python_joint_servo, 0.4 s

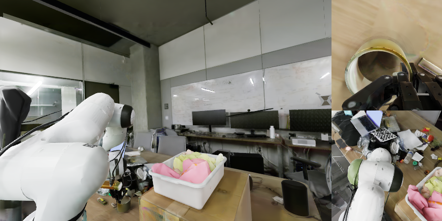R joints 31 55 11 -103 -26 156 40, 449 429 38, 0 0 -100, -37 93 0, 7. Camera -89 -382 616, 81 58 1, 58 -81 -6
arm.servo_j([0.542, 0.952, 0.195, -1.791, -0.448, 2.718, 0.695])
arm.gripper.move(0.007)

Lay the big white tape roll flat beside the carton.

arm.servo_j([0.455, 0.719, 0.207, -2.062, -0.417, 2.752, 0.717])
arm.gripper.move(0.000)
